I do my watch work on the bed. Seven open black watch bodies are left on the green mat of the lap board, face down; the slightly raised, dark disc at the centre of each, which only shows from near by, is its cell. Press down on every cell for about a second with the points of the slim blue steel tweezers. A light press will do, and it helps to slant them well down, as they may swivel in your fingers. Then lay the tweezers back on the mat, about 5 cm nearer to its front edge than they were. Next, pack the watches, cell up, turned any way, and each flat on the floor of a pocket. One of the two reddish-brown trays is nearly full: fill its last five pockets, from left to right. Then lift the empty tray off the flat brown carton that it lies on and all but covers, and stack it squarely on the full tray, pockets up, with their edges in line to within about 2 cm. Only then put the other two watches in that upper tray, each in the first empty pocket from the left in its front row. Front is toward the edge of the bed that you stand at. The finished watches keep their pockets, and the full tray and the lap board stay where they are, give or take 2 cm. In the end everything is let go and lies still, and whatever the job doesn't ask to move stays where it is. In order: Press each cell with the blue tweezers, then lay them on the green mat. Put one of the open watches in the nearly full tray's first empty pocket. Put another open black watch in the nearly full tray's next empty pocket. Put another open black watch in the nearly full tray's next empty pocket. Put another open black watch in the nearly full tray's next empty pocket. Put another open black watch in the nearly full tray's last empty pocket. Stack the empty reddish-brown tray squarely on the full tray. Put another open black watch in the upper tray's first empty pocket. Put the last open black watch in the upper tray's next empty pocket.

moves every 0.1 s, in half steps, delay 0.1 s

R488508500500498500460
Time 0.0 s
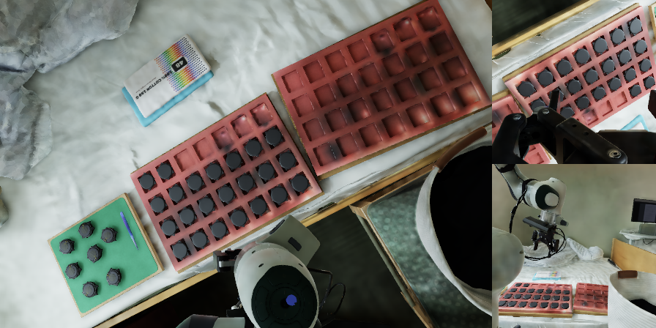C577 R466685227471596500404472496089e501581116

R477514501499498497460
R453528502497494496460
R435538503498492495460
R408554507497492494461
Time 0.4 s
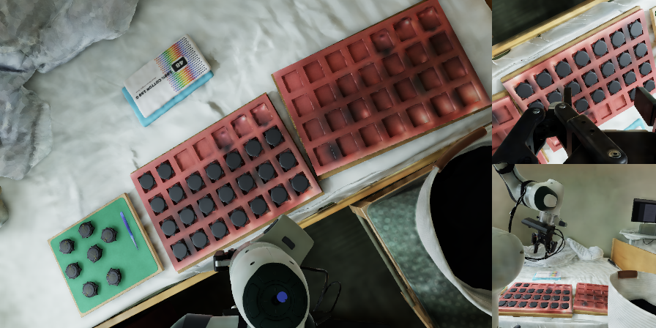C577 R462688226473596499404473493057e500580119

R391564509495492493471
R373572511493490492480
R365576513491490491489
R359580516491488491500
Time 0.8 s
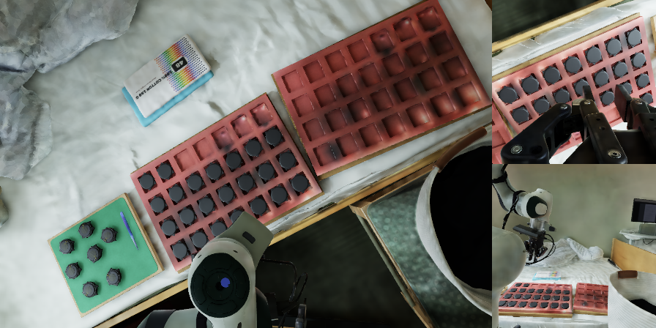C577 R447698226479598496403479487027e496578130

R358582518491488491500
R359584521491488491500
R360584522492488489500
R362586523492488489500
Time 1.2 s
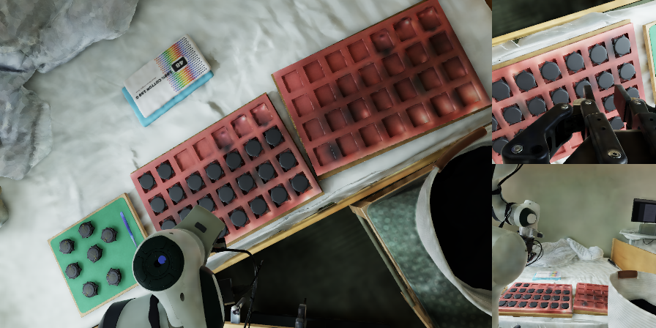C577 R427709225484598491404482480027e488579147

R360586522492488489500
R360586524492488489500
R358588523492486489500
R356588522493486487500
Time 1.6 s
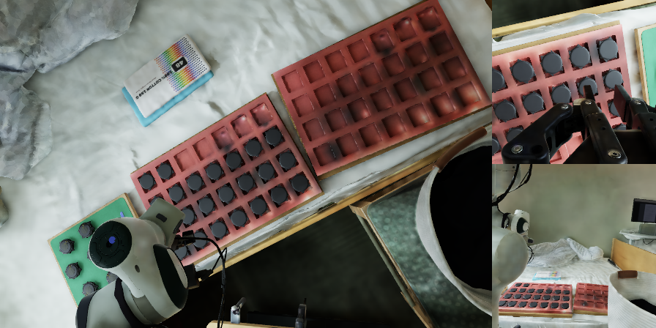C577 R408720226490599486405487473027e478585166

R356590522493488487500
R358590518492488486500
R362588518492488486500
R367588523493488485500
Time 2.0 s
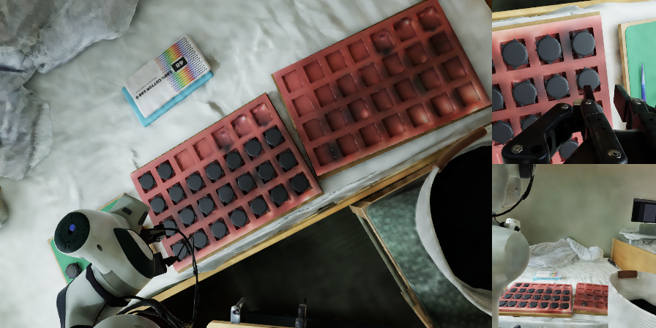C577 R387732226495598483407490466027e466596180

R368588524493486483500
R368588524494486481500
R366588525494486481500
R372590526494488481500
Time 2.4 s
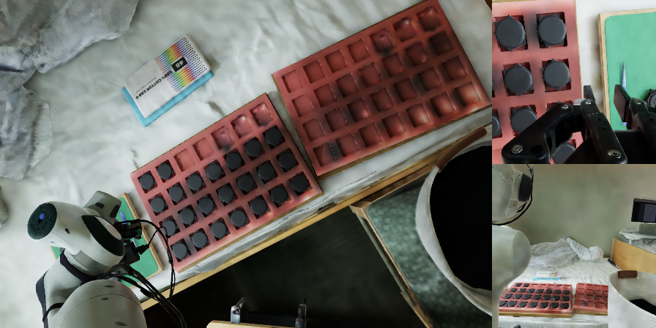C577 R369743226502598479409493458027e452613188

R378594527495488484500
R401600528499492486500
R419604527500494488500
R447602526501496489500
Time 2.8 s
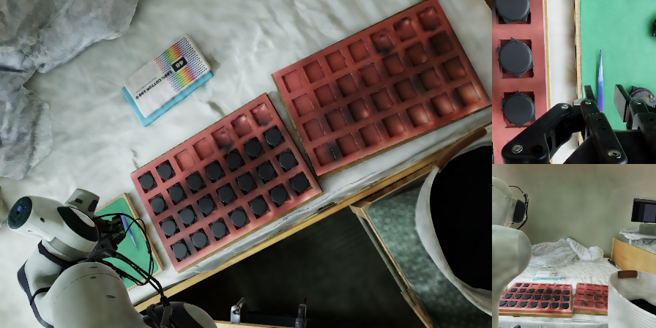C577 R353756227508597476412496453027e440633190

R464596524500498491500
R481578522502498492500
R489564519504498493500
R495538518503496495500
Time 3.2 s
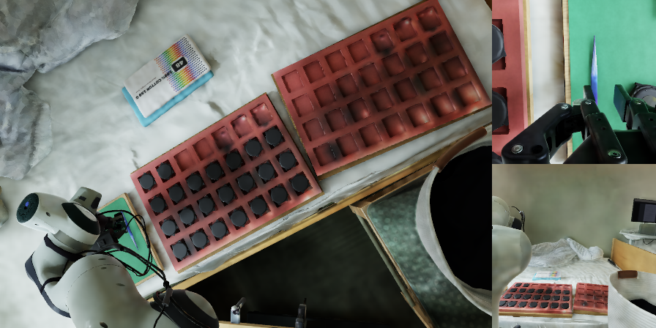C577 R349770228510596475411497454027e435649190

R499518515503496495500
R502502513503496495500
R505496512503496495500
R506496510503496495500
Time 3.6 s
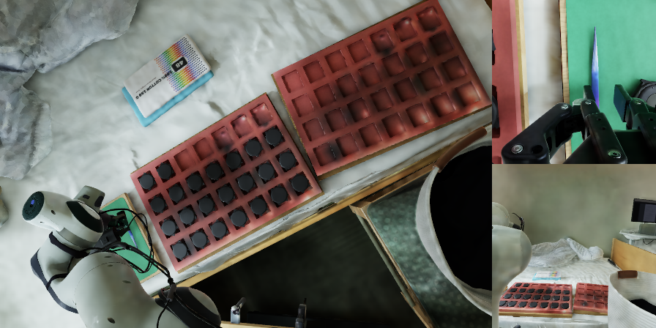C577 R348772229510596476411497454027e434654190

R508496507503496495500
R506500506503496495500
R505502503
hold
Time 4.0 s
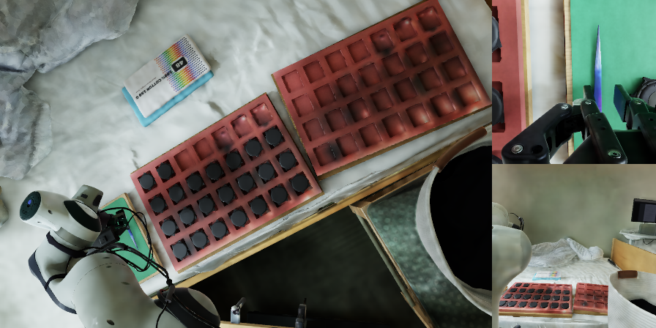C577 R349771229512596477412500453027e433654189

hold
hold
hold
hold
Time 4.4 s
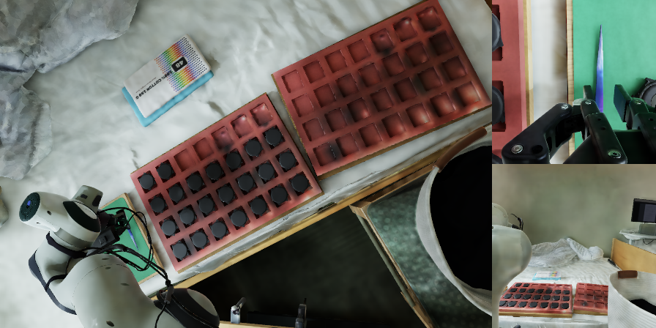C577 R349772230513597477412500452027e433655189

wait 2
R500510496
R500518491
R501522489
R499526490
R496524491
R493520496
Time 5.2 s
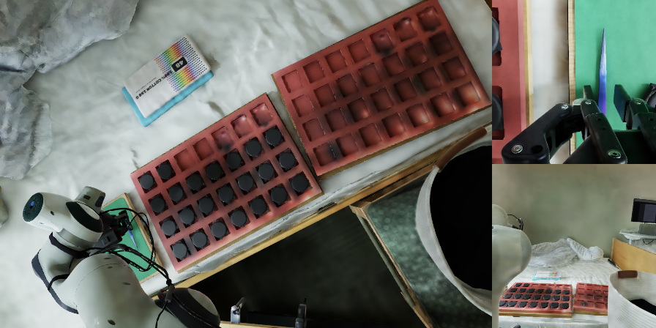C577 R350775228514596476412501452027e433656189

R491518500
R490518501
R489520503
R489520503
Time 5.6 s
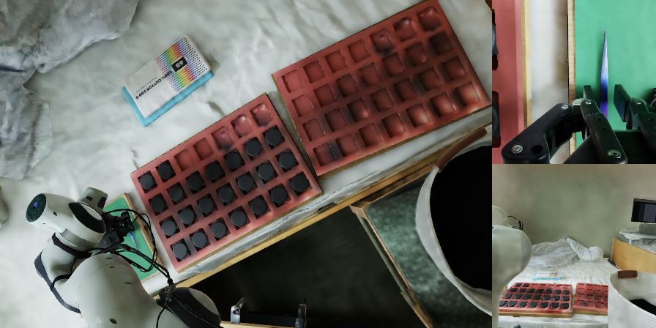C577 R350777228514596476412501452027e433658189

R489516503
R489512503
R489510503
R489510503
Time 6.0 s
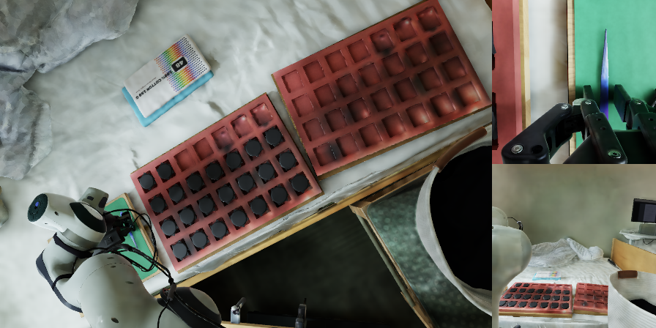C577 R350778228514596476412501452027e433659189

R490510501
R492510502
R492510502
R492510502
R492510502
R492510502
R492510502
R492510502
R492510502
R492514502
R492516502
R492518502
R492522502
R492522502
R492522502
R492522502
R492522502
R492522502
R492522502
R492522502
R492522502
R492522502
R492522502
R492522502
R492522502
R492522502
R492514502
R492508502
R492508502503500504473
R492508502503500504473
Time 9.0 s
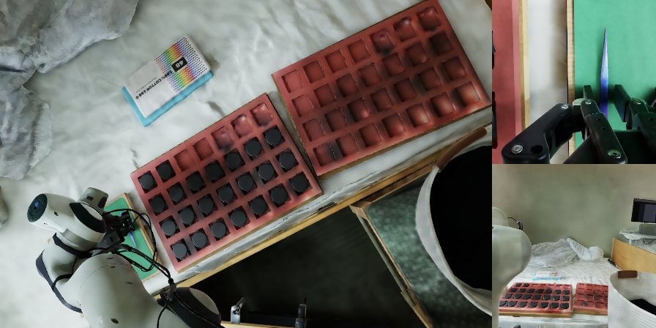C577 R350777228514596476412501452024e432659189

R495508502503500504477
R503508504502500501486
R504508505499502502493
R504508505499502502493
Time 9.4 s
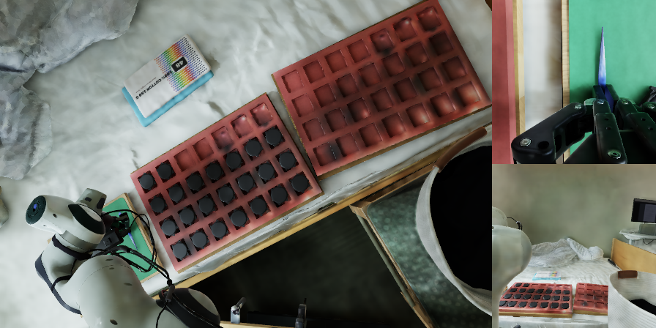C577 R348777228513596477413500452008e432659188

R504508505499502502493
R504508505
R504508505
R504508505
R504508505
R501498503501498503493
R499486502501494503493
R496464500501486503493
R493444496504480502493
R488426493505472503493
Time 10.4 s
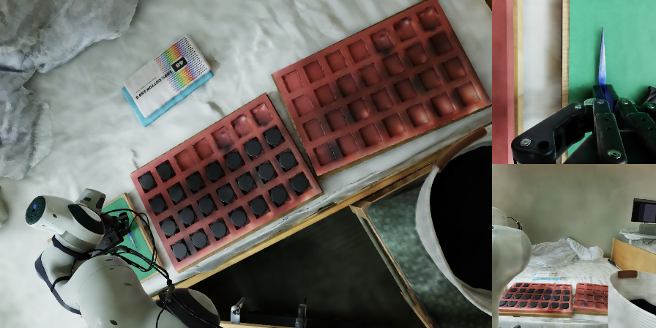C577 R348777228513597478415500447008e432658188

R484414487505468503493
R482414479504462505493
R485422473504456505493
R484434471506452506493
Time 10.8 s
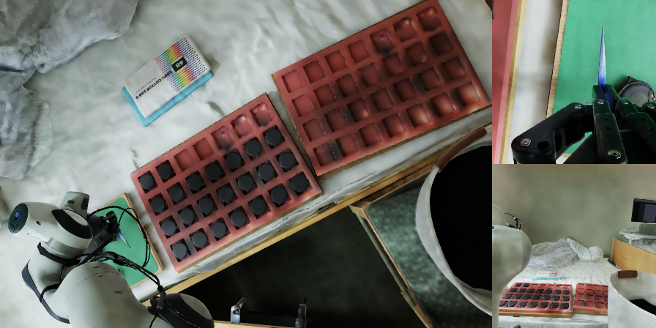C577 R342768228512598484425499433008e431654186

R482444470507448508493
R481452469507446508493
R481458467509446509493
R483460468507446513493
